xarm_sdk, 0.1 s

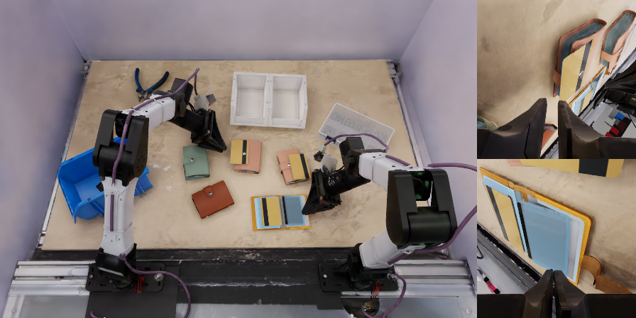R 181 -183 35, -5 66 -75, 3 -75 -66, 0. L 383 63 40, -4 -76 -65, -2 -65 76, 11. Camera -162 10 959, 48 0 -88, 0 -100 0
right.set_servo_cartesian([181.0, -182.9, 34.6, -138.6, 0.7, 3.3])
right.set_gripper_position(0)
left.set_servo_cartesian([383.0, 62.5, 39.6, 130.2, 0.8, -2.5])
left.set_gripper_position(116)

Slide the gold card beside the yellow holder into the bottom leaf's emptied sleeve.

right.set_servo_cartesian([181.0, -182.8, 34.6, -138.6, 0.7, 3.3])
left.set_servo_cartesian([381.8, 59.6, 40.4, 129.1, 1.5, -2.8])
left.set_gripper_position(123)
